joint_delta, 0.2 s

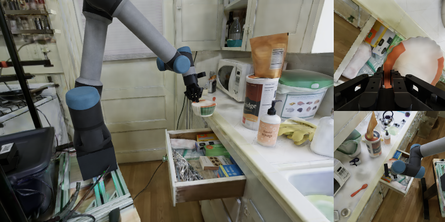R joints -187 -73 116 -140 -109 -19, 539 -13 84, 7 -33 -94, 17 -92 34, 9. Camera 11 -694 384, 42 83 -37, 88 -47 -4

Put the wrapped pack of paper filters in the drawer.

R498507506488501498491
